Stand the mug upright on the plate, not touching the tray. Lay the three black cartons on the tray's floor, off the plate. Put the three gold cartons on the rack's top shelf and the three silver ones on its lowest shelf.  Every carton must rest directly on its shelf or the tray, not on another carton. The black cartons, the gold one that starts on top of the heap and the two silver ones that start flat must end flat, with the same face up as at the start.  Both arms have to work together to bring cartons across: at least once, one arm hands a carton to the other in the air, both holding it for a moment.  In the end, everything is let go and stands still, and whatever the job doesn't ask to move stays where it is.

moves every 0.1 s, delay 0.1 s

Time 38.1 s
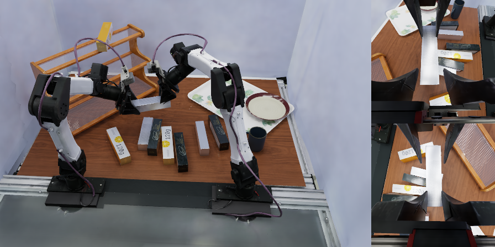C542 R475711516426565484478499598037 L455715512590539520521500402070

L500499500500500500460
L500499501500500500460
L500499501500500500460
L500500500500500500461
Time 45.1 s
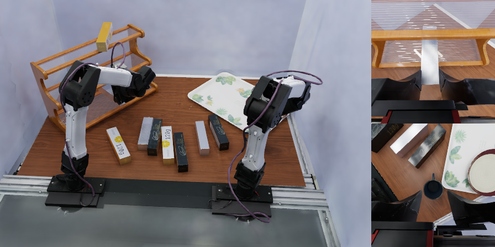C542 R574721490441572537553500585075 L428723536436544563570501571040

L501502500
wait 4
R499506499500500501511 L496507504
R499513498500499501511 L492513507501500500490
R498522498500499501508 L485522513502500501490
R499528499 L480530514501500503490
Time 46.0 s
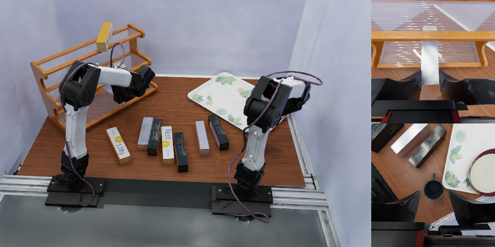C542 R574722489440572536553501585085 L427723538436544563570498572040

R502524502 L483527510499501504490
R504522504 L486523511500502503490
R505520506503499499500 L490518511501502502490
R503520504 L490516510501502502490
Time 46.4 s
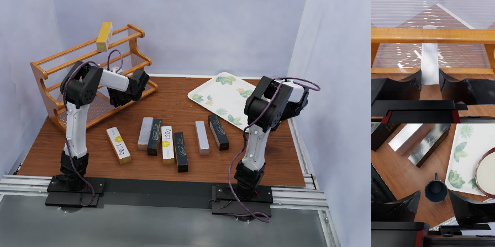C542 R573728488440571536553502585085 L421730541434542562568500573040

R503519504 L490518509
R503516504 L491518506
R503514504 L493515504
R503513503 L494514503
